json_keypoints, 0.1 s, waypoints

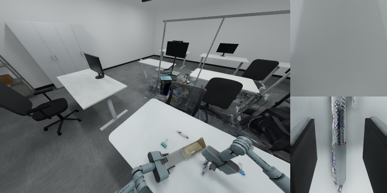R 366 -457 40, 0 0 -100, 73 68 0, 30. L 395 -189 25, 29 -78 -55, -94 -35 0, 75. Base. Camera 212 1 797, 79 0 -62, 0 -100 0
{"right": {"points": [365.3, -456.9, 159.9, 347.2, -474.1, 39.9, 383.9, -439.9, 39.9]}, "left": {"points": [360.2, -94.6, 91.0, 351.0, -205.3, 25.3, 439.9, -172.0, 25.3]}, "base": [0.0, 0.0, 0.000]}

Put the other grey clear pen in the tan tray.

{"right": {"points": [371.7, -464.1, 148.6, 353.5, -480.7, 28.7, 388.9, -447.4, 28.6]}, "left": {"points": [360.1, -94.1, 90.7, 370.4, -197.5, 24.9, 420.6, -178.6, 24.9]}, "base": [0.0, 0.0, -0.001]}
